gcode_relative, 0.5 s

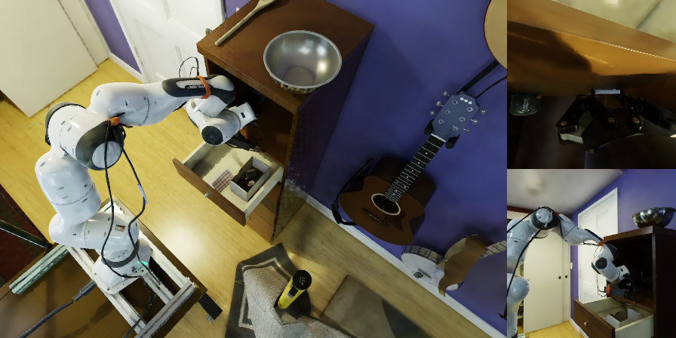R 702 31 239, 79 27 -55, -33 94 -1, 53. Camera 116 -532 1284, 33 31 -89, 68 -73 0

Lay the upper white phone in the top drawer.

G91 G1 X-16.0 Y-5.1 Z8.3 A0.0 B0.0 C0.0 S13.0
